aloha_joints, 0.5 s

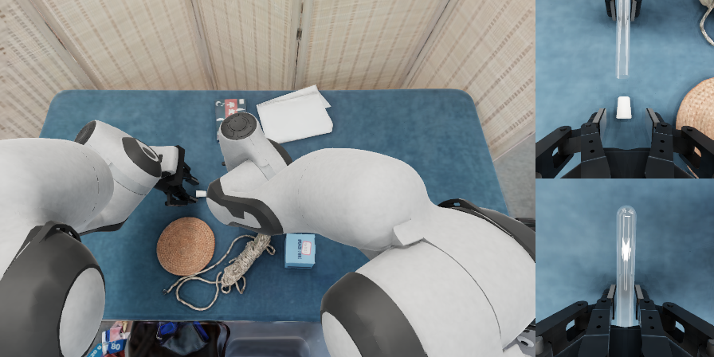R joints 17 37 14 -110 -14 145 81, 538 60 29, -1 0 -100, -100 -5 1, 19. L joints -8 26 11 -127 -52 140 88, 526 217 41, 1 -43 -90, -100 -6 1, 44. Camera 220 -9 858, 39 2 -92, 4 -100 -1
[-0.146, 0.455, 0.196, -2.214, -0.905, 2.440, 1.529, 0.52, 0.293, 0.649, 0.236, -1.913, -0.246, 2.525, 1.422, 0.22]

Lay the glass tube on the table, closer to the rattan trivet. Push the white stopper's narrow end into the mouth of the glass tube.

[-0.074, 0.475, 0.172, -2.186, -0.970, 2.360, 1.622, 0.52, 0.302, 0.665, 0.227, -1.907, -0.256, 2.539, 1.427, 0.00]
